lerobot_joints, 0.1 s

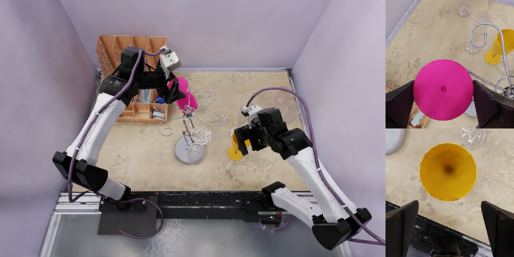R joints 25 54 59 -59 -1 -1, 197 -211 196, 53 25 -81, 43 -90 0, 88. L joints -22 87 98 -40 39 23, 345 62 357, 39 -84 -39, -91 -40 -5, 75. Camera -161 11 951, 49 0 -87, 0 -100 0
{"right_j1.pos": 24.5, "right_j2.pos": 53.6, "right_j3.pos": 58.6, "right_j4.pos": -59.0, "right_j5.pos": -0.6, "right_j6.pos": -0.6, "right_grip.pos": 99, "left_j1.pos": -21.9, "left_j2.pos": 87.5, "left_j3.pos": 98.4, "left_j4.pos": -39.9, "left_j5.pos": 39.0, "left_j6.pos": 22.6, "left_grip.pos": 85}

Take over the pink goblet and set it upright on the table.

{"right_j1.pos": 24.5, "right_j2.pos": 53.6, "right_j3.pos": 58.6, "right_j4.pos": -59.0, "right_j5.pos": -0.6, "right_j6.pos": -0.6, "right_grip.pos": 100, "left_j1.pos": -22.0, "left_j2.pos": 86.2, "left_j3.pos": 97.3, "left_j4.pos": -34.6, "left_j5.pos": 37.4, "left_j6.pos": 22.3, "left_grip.pos": 39}
